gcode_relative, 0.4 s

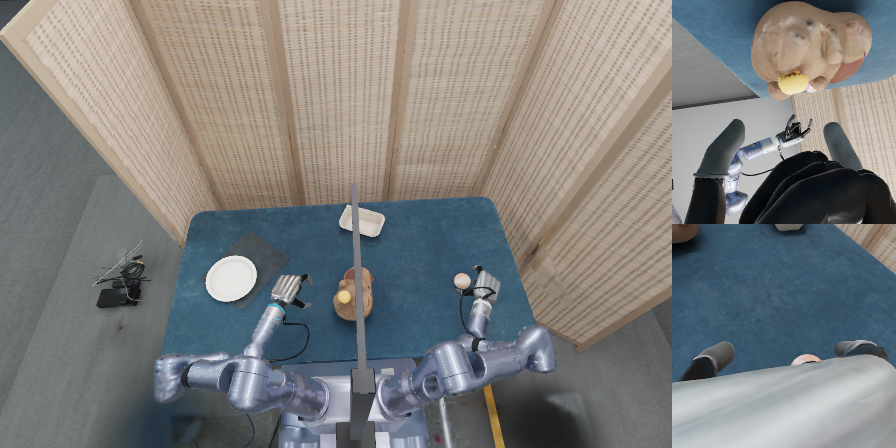R 388 -427 168, 62 47 -63, 71 -67 20, 87, tips -8 75 138, -16 150 148, -23 84 86, -35 87 69, -52 89 61. L 338 130 211, 2 -87 -50, 99 -5 13, 63, tips 31 89 126, 47 141 140, 41 86 80, 48 89 59, 62 90 47. Camera -195 16 1427, 56 1 -83, -2 -100 -3

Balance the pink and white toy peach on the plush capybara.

T1 G91 G1 X35.5 Y-13.1 Z-66.4 A8.9 B3.8 C-13.1 S84.8
T2 G91 G1 X-18.4 Y106.1 Z7.4 A4.5 B-6.1 C6.1 S69.8
